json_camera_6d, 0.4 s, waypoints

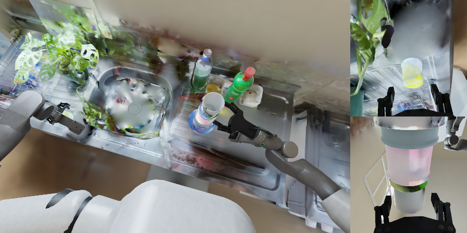R 160 -11 590, -86 -51 -4, -48 83 -27, 72. L -506 -10 752, -32 10 94, -52 81 -26, 67. Camera 923, 0 -31 -95
{"right": {"position": [0.160, -0.011, 0.590], "rotation": [-0.167, 0.213, 0.963, -0.482, 0.834, -0.268], "gripper": 0.072}, "left": {"position": [-0.506, -0.010, 0.752], "rotation": [0.792, 0.574, 0.207, -0.521, 0.813, -0.262], "gripper": 0.067}}

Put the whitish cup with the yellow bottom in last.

{"right": {"position": [0.168, -0.008, 0.590], "rotation": [-0.167, 0.215, 0.962, -0.483, 0.833, -0.270], "gripper": 0.072}, "left": {"position": [-0.506, -0.010, 0.752], "rotation": [0.793, 0.573, 0.208, -0.519, 0.813, -0.263], "gripper": 0.068}}
